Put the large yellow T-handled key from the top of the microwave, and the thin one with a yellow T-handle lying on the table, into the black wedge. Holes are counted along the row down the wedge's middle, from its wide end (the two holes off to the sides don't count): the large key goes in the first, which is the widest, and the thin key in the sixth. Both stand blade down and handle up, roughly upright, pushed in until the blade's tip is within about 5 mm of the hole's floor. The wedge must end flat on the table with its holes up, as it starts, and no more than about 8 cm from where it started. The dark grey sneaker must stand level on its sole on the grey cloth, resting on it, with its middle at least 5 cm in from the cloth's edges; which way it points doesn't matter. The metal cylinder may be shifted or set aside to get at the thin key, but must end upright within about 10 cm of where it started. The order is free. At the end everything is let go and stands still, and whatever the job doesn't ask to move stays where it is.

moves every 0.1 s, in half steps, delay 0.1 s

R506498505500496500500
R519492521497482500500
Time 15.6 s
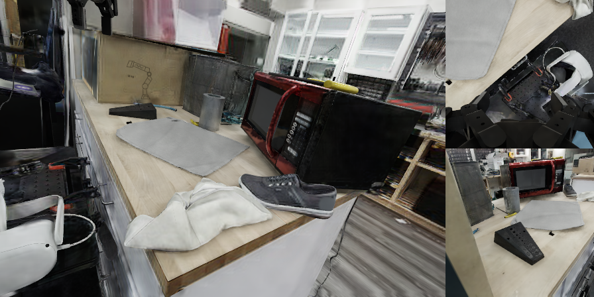C522 R430504384502600501492501400085

R539484549494460500500
R558482581492438501500
R572484613489422501500
R577494647486410501500
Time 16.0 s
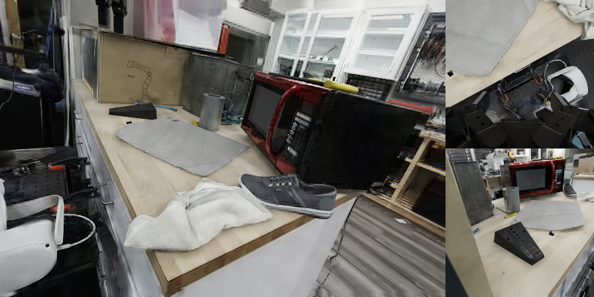C522 R439500396502600497524496403085

R573506680486400501500
R559524708485394503500
R537542728485394503500
R513558737483396501500
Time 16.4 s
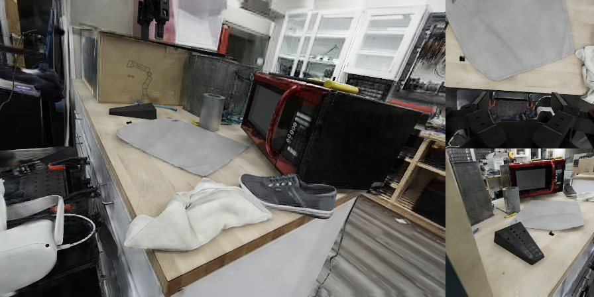C522 R451503431506599490577489437085

R489570732483402501500
R467576714483412501500
R455574682486426501500
R454562640490444502500
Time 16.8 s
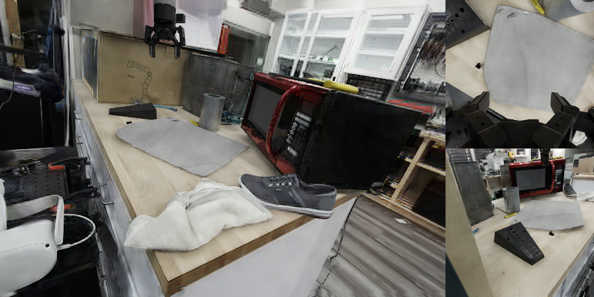C522 R447515471512598485598486490085

R467542588494464500500
R485522540497484500500
R495508509
R500504500
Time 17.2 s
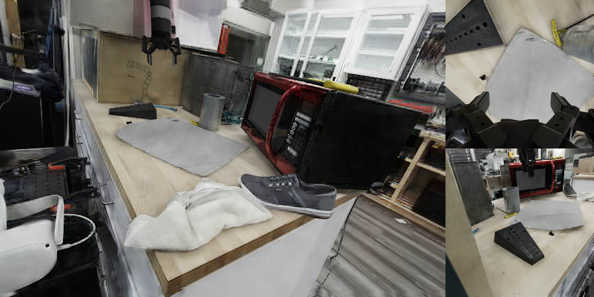C522 R443520481515598485599486505085

R500504500
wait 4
R509510508499498502500
R535538533496490502500
R570578565495480503500
R601618591490470505500
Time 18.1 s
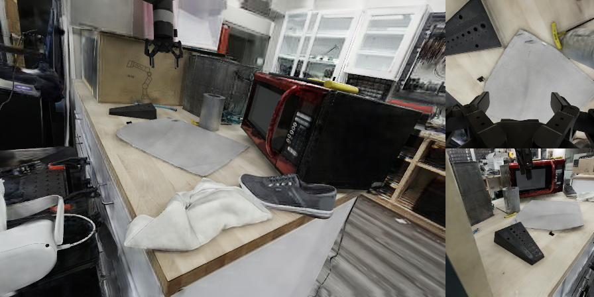C522 R448526487514598484599487511085

R617648600490466505500
R620668594489464507500
R608668576490468505500
R587644558492474506500
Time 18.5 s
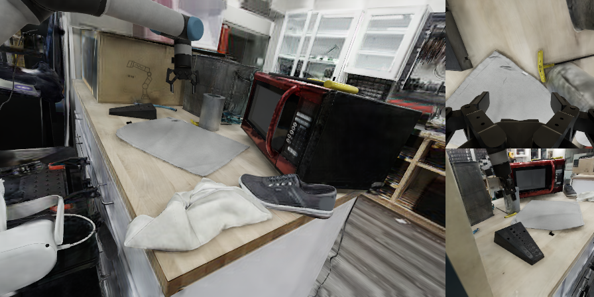C522 R468555504514597481594493533085

R555600534495484503500
R528548513497492503500
R510512501
R506500500
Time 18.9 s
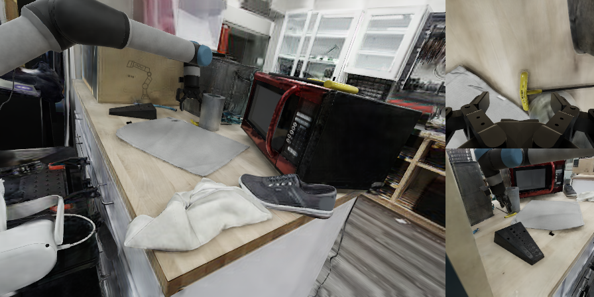C522 R474567508514597480591495541085

R504500498
R504500498
R503500497
hold
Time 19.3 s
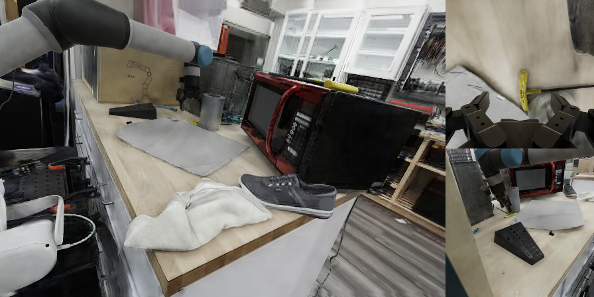C522 R475567508514597480591495540085

hold
hold
hold
R502504501501500498460
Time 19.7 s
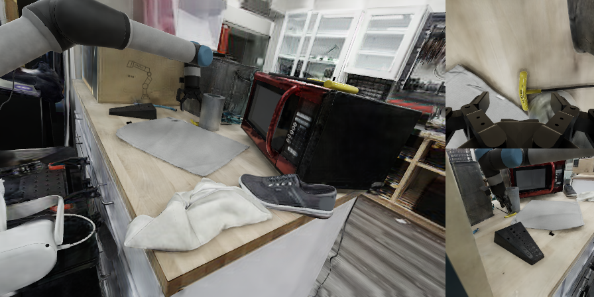C522 R475567508514597479591496540085

R504508501501500498460
R504510501500500500460
R503508500500500500466
R502512501500500500481
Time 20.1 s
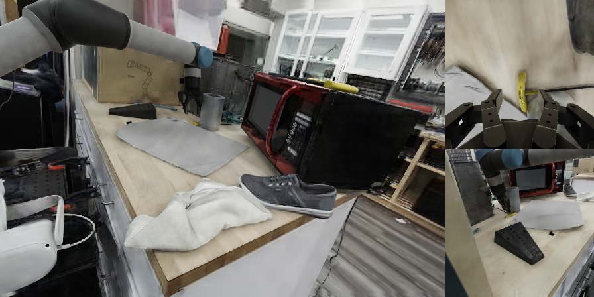C522 R475569508514597480591495540040

R500514500500500500492
R502510501
R501512498
R503514500
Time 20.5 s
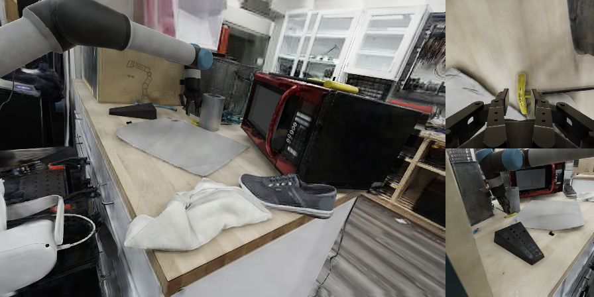C522 R476570508514597480591495540032

R503514500
R502510501
R500510500
R500512500
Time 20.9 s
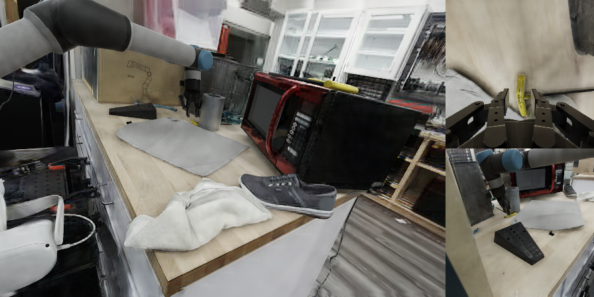C522 R476571508514597480591495540032

R500512500
R502512501
R500514500
R501514498
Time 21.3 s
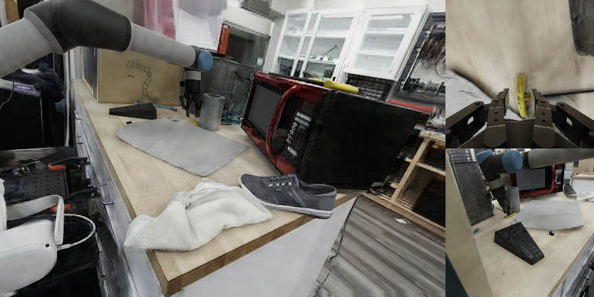C522 R476572508514597480591495540032

R501512498
R503512500
R502512501
R502512501
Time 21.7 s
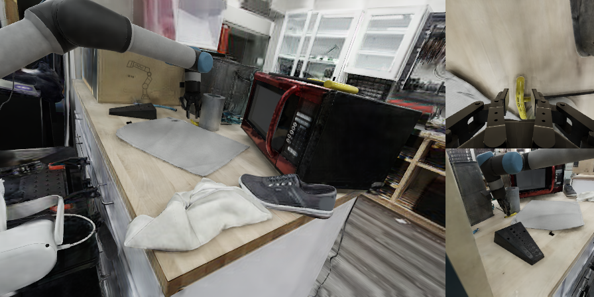C522 R476573508514597480591495540032

R500510500
R500510500
R500510500
R500506500
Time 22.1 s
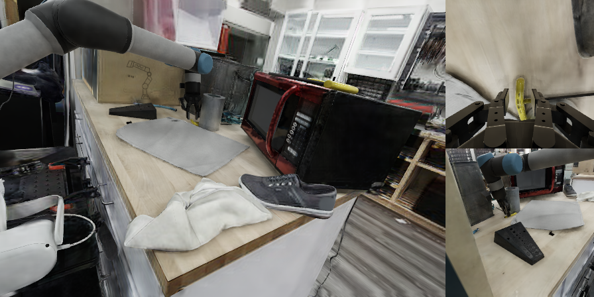C522 R476574508514597480591495540032

R500508500
R500506500
R501506498
R501506498
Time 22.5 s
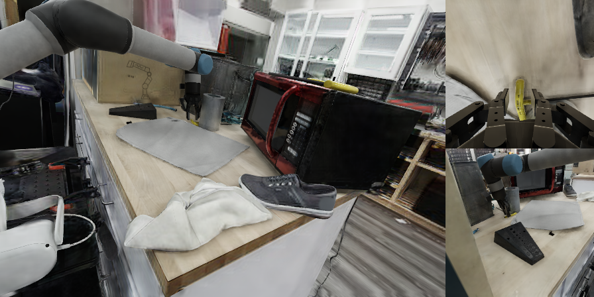C522 R476575508514597480591495540032

R501506498
hold
hold
hold
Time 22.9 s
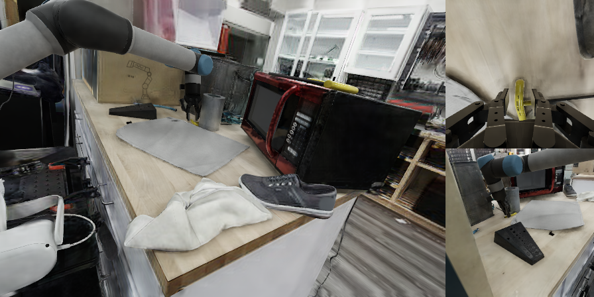C522 R477576508514597480591495540032

hold
hold
hold
hold
hold
hold
hold
hold
hold
hold
hold
hold
R500504500
R500504500
hold
hold
hold
hold
hold
R500502500
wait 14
R500502500
R500504500
R500504500
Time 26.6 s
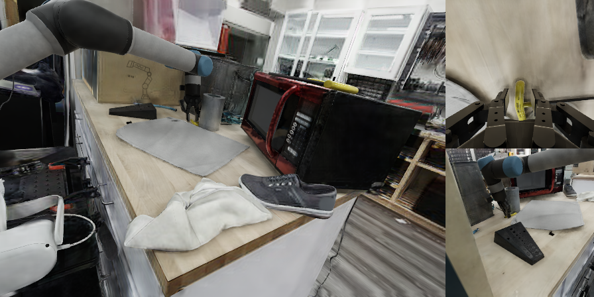C522 R477577508514597480591495540032

R500504500
R500500500
hold
R498498499
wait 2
R500496500
R500496500500500500468
R500496500500500500468
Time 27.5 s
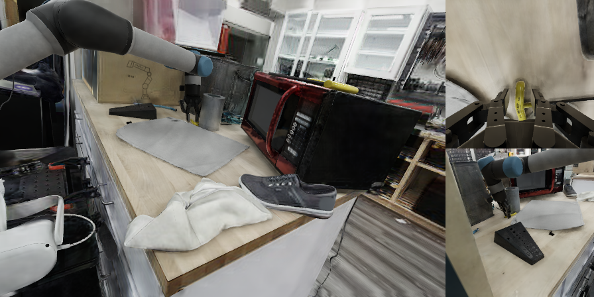C522 R477577508514597480591495540029

R500498500500500500471
R500498500500500500486
R500498500500500500487
R500498500500500500487
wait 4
R495488503500498500490
R488478505500496500490
R473458504500494500490
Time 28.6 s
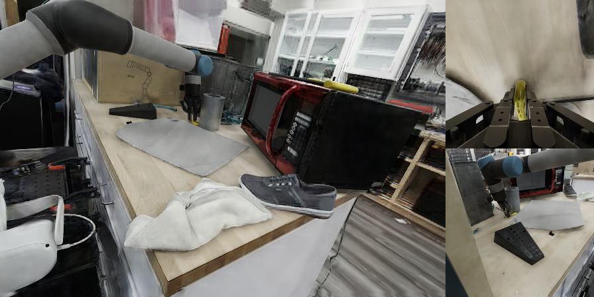C522 R476575508514597480591496541013

R462446502501494498490
R453430500503496500490
R449426498504498501490
R448408506511510509490
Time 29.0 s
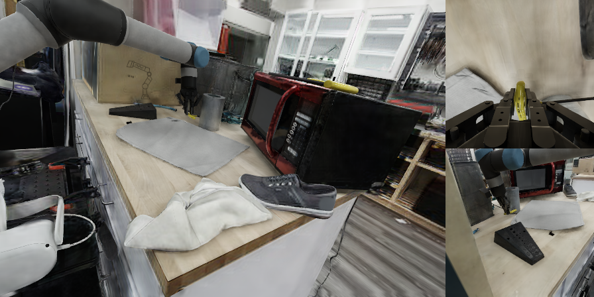C522 R469566508514597481590495543013

R446398511515520513490
R448390518520530517490
R448388518520530517490
R450386518523532517490
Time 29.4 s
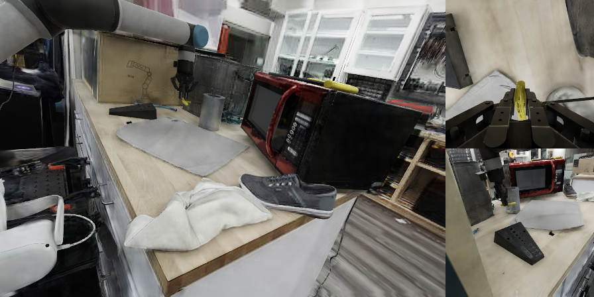C522 R460548510502599489596501529013

R450386518523530517490
R450386515523532517490
R452384517521530518490
R453384515521532518490
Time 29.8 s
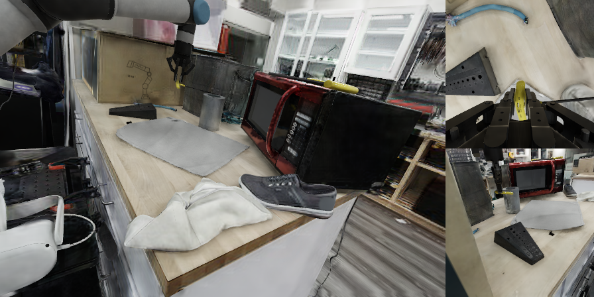C522 R451530513491600503599509510013

R452384517521530518490
R450386515520532517490
R450386515521530515490
R453386515521532515490
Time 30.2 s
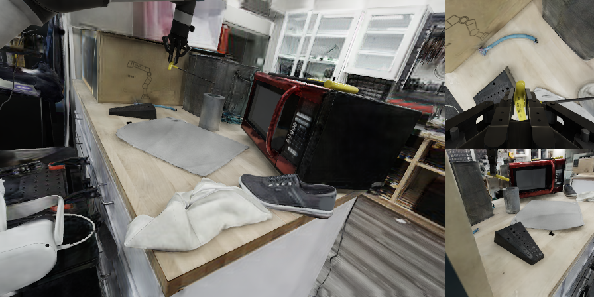C522 R443511517482597518598520493013

R453384515523530517490
R469424508514520512490
R485462503506508505490
R498492499
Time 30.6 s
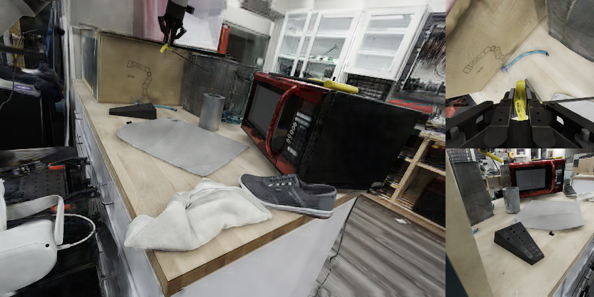C522 R437497518477593529594528482013

R498492499
R497496500
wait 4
R494508498499502507490
R479530490498506524490
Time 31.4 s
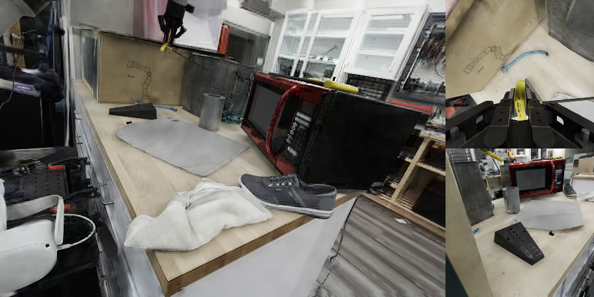C522 R437497518477593529594529482013

R460558482493512549490
R445574475489520572490
R441574474487528586490
R450564476486536593490
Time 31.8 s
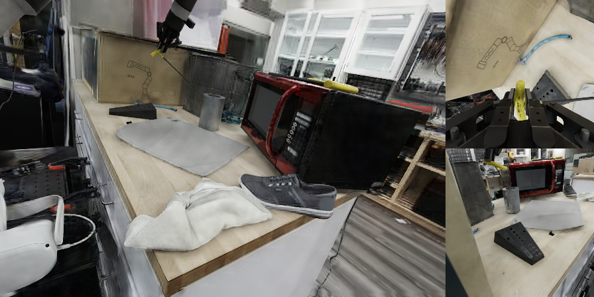C522 R428508515446579528574561470013

R463546482486540591490
R482530487485542582490
R495520493488536566490
R503510497492526543490
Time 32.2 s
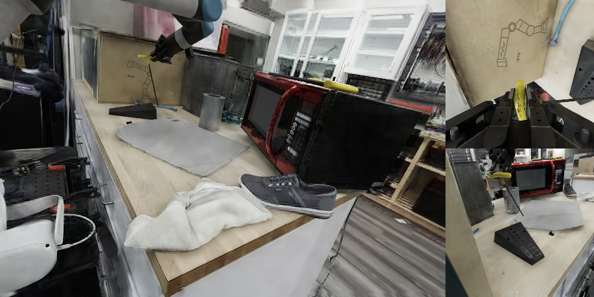C522 R423515512421546540524584451013

R504504498497512519490
hold
hold
hold
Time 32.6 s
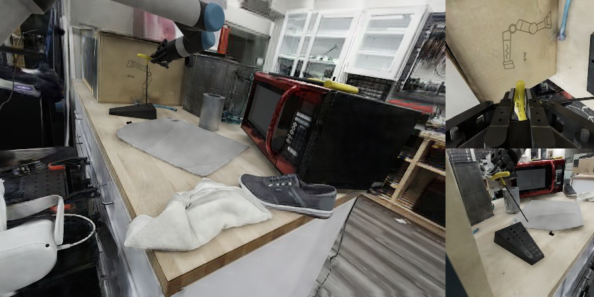C522 R424516512419540544515585449013

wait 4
R496502499500498503490
R484506500502496510490
R472510502507496519490
R464514506508496528490
R463516510510498532490
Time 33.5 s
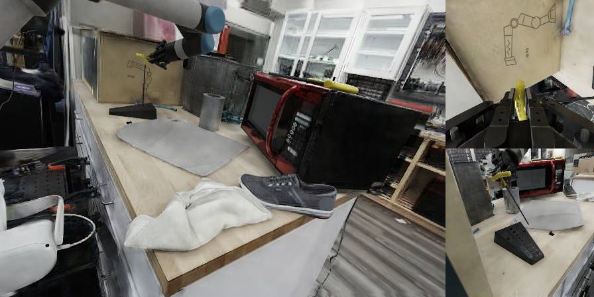C522 R420516512415531543507588452013

R464518514510502532490
R470518517509506529490
R477516515506506524490
R485514511503504515490
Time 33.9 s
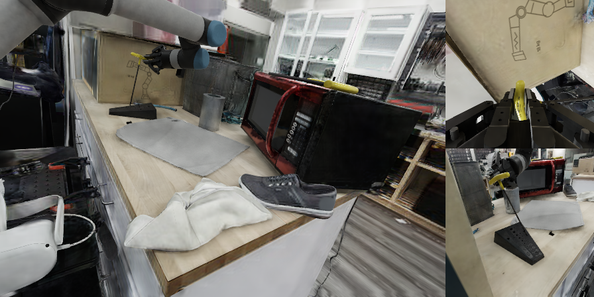C522 R415518514412512547490590457013

R491510508499502507490
R495508506
R496506505
R495504503
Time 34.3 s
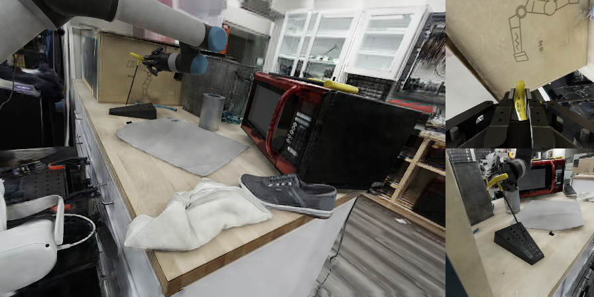C522 R414519514413510548487590458013

R495504503
R497504503
hold
hold
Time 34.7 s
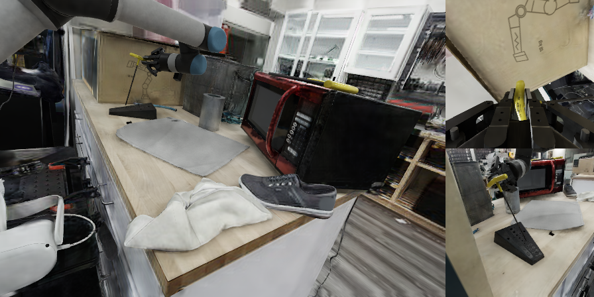C522 R414519515413510547487590457013

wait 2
R500502500
R501504498501498498490
R501506498
R501506498
R501506498
R501506498
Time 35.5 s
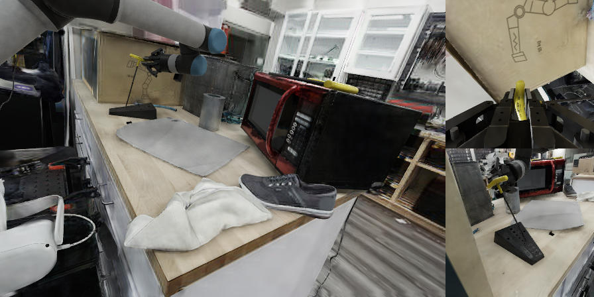C522 R414520515412510547488590458013

R501506498
R501506498
R501506498
R501508498
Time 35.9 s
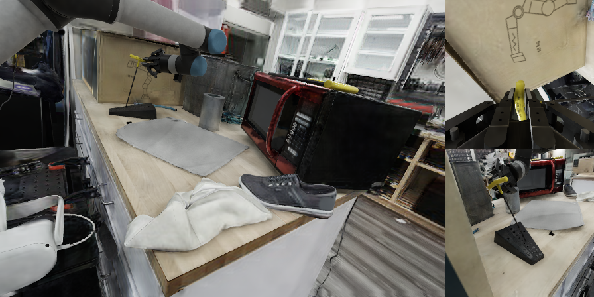C522 R414521514412510547488590458013

R503508500
R503506500
R501506498
R501506498
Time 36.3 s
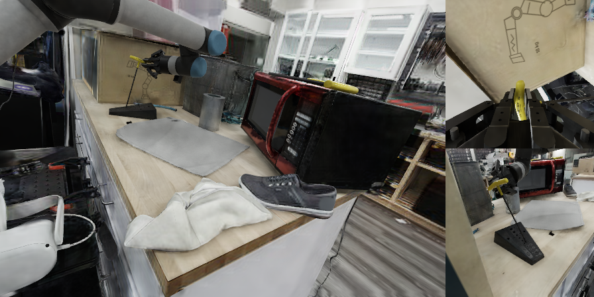C522 R414522515412510547488590458013

R501506498
R501504498
R501504498
R501504498
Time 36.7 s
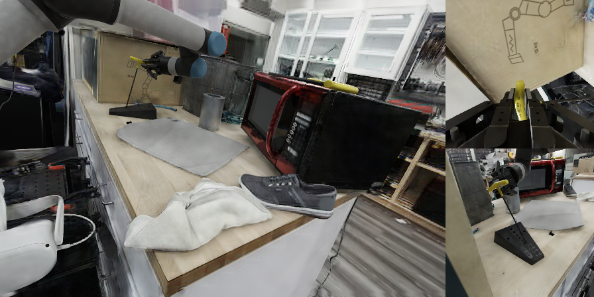C522 R414523515412510547488590458013

R500500500
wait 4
R502500501
R503500503
R505502504
R506502505
R505502507
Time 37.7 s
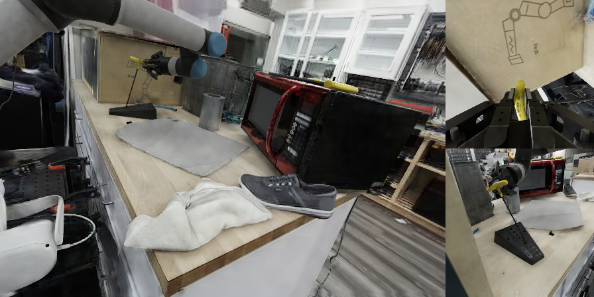C522 R414523515412510547488590458013

R505500507
R502500504
R502500504
R502500504
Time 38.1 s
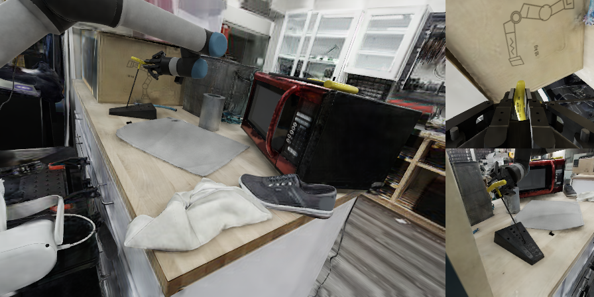C522 R415523516412510547488590458013

R502500504
R502500504
R502500507
R502500507
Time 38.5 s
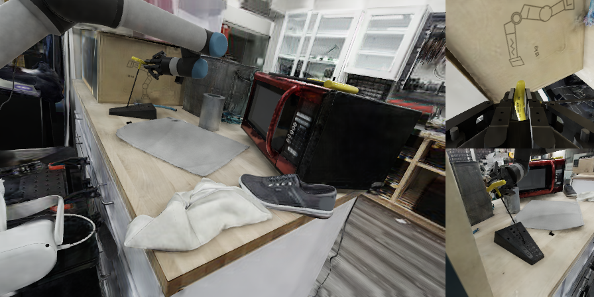C522 R415523516412510547488590458013

R502500507
R502500504
R502500504
R500500506
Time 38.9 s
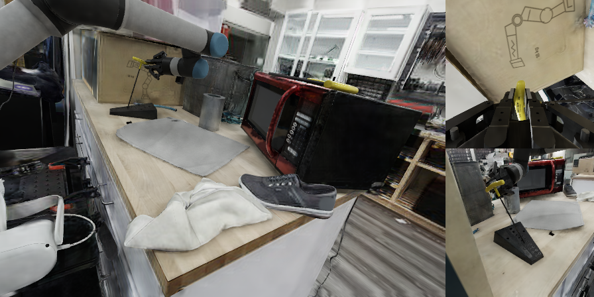C522 R416523517412510547488590458013

R502500507
R500500506
hold
hold
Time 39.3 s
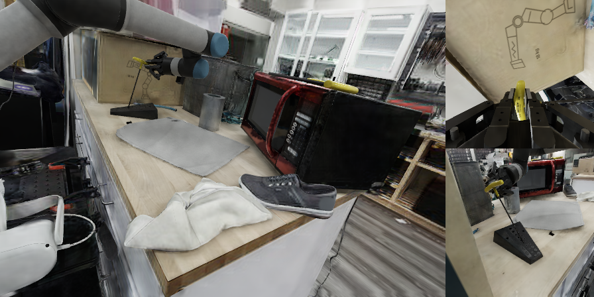C522 R416523518412510547488590458013

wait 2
R498498496503500500490
R496496489507500498490
R493494484510500498490
R494490482510500495490
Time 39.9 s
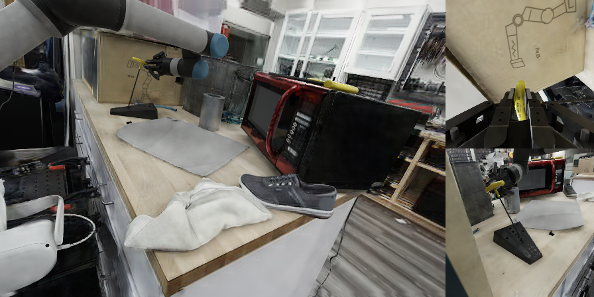C522 R415523516412509547489591461013

R496488480510500495490
R496488480510500495490
R496488480511502496490
R497490479511502496490
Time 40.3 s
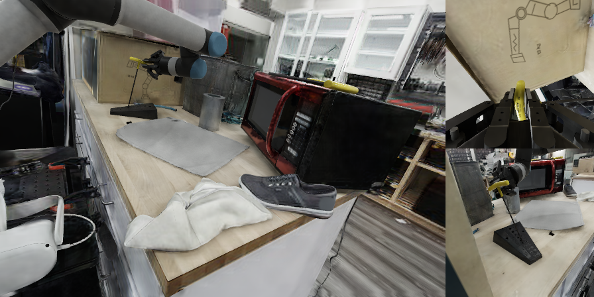C522 R414522514412509547491594466013

R497490479512502495490
R497490479512500495490
R495488478511500496490
R497488479510500495490
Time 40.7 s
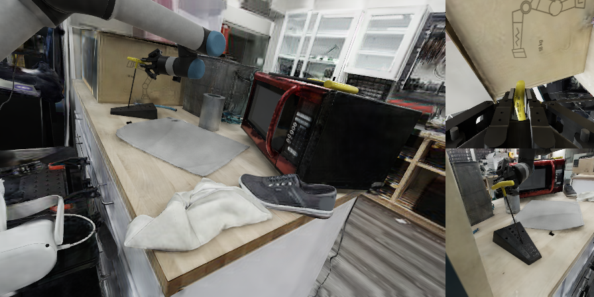C522 R413521510413508548493596472013

R495490478510500495490
R497490479511500493490
R495492478512500495490
R495490478511502496490
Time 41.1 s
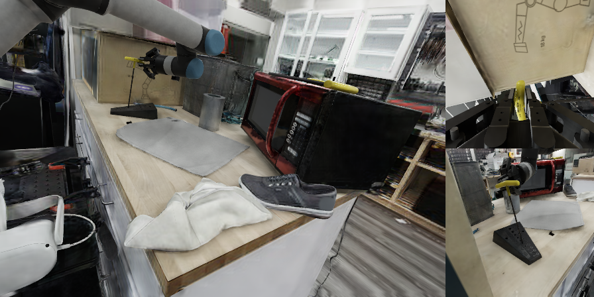C522 R411521507413507548496597478013

R495492478511502496490
R495492478511502496490
R497494479511500493490
R495494478510500495490
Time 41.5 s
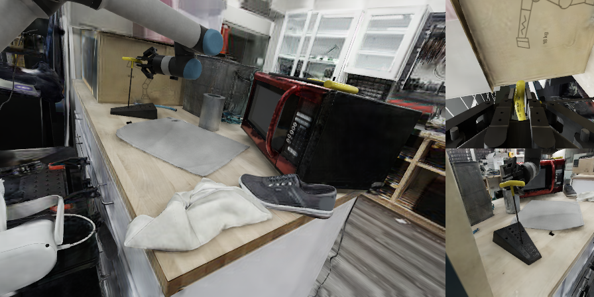C522 R410521504413506549498599484013

R499494483507500495490
R499496486507500498490
R499496486507500498490
R497498485507500498490
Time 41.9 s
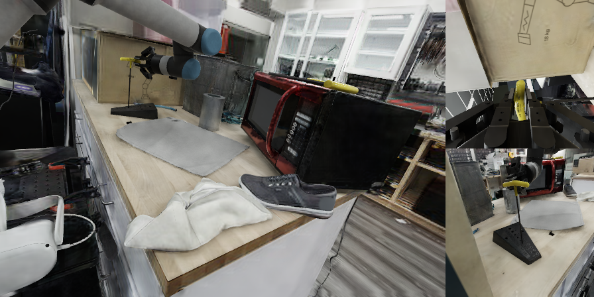C522 R409521502413505549500599488013

R500502487505502497490
R501504490
R502504491
R501502493
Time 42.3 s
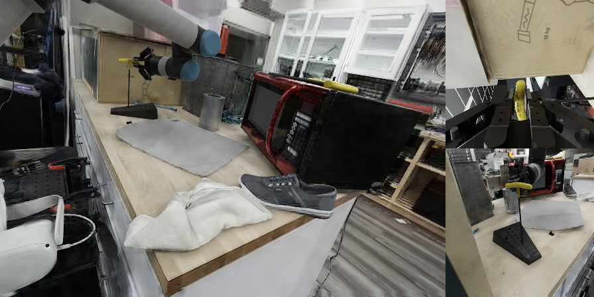C522 R409522500413505549500600490013

R501502496
R503500497
R503502497
R503502497
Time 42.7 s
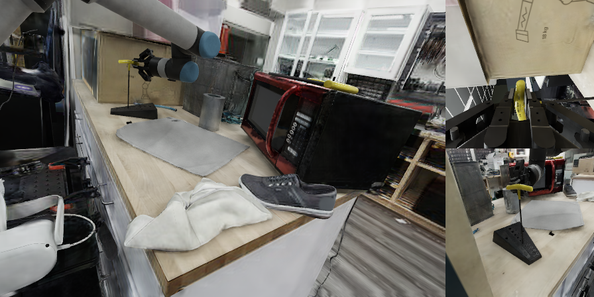C522 R409523500413505550501600491013

R503504497
hold
R503502497
R504502498
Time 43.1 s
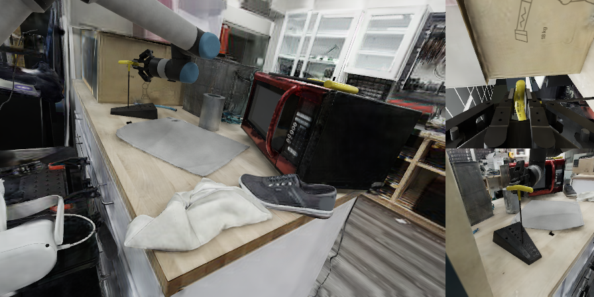C522 R409524500413505550501600491013

R504504498
R504504498
R503504497
R503504497
R500500500
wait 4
R501500498500500500540
R501500498500500500540
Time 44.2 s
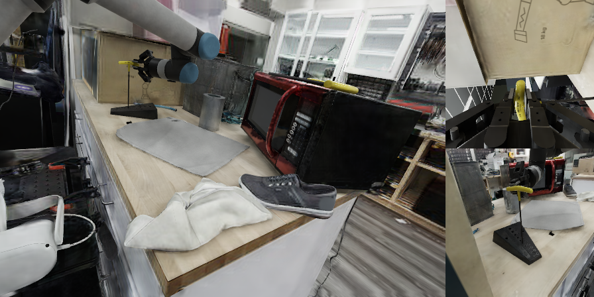C522 R408524500413505550501600491013

R501500498500500500540
R501500498500500500529
R510494495500500500517
R518488489500500500505
